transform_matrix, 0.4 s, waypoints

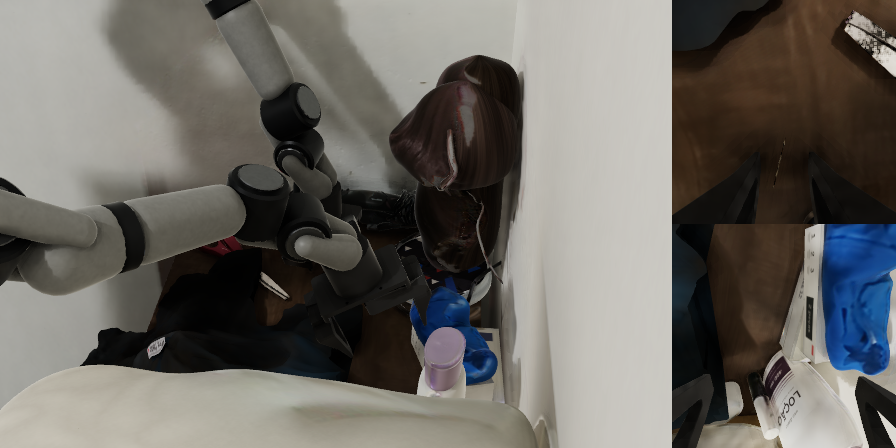R 540 -68 139, 34 13 -93, 88 30 36, 89. L 430 204 13, 2 0 -100, -99 17 -2, 30. Camera 597 -948 934, -10 80 -59, 99 13 0
right matrix: -0.329 0.881 0.339 0.540 0.944 0.304 0.127 -0.068 0.009 0.361 -0.932 0.139; gripper: 0.089
left matrix: -0.170 -0.985 0.016 0.430 -0.985 0.170 -0.001 0.204 -0.001 -0.016 -1.000 0.013; gripper: 0.030

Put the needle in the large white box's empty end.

right matrix: -0.329 0.882 0.337 0.540 0.944 0.304 0.126 -0.068 0.008 0.360 -0.933 0.139
left matrix: -0.178 -0.984 0.031 0.433 -0.984 0.177 -0.009 0.203 0.003 -0.032 -0.999 0.010; gripper: 0.031
